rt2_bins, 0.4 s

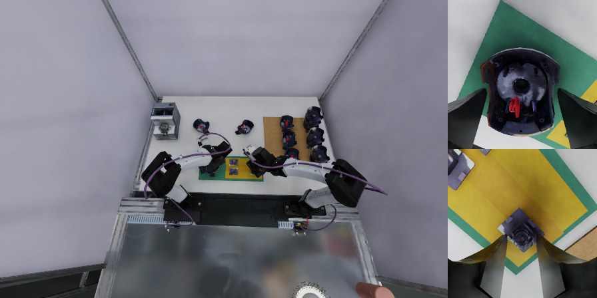R 190 -69 37, 37 38 -84, 72 -69 1, 36. L 211 177 35, 42 27 -87, 51 -86 -2, 87. Camera -182 57 966, 47 5 -88, 4 -100 -3

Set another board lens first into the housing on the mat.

0 128 129 129 128 127 128 151 128 128 128 128 128 128 0
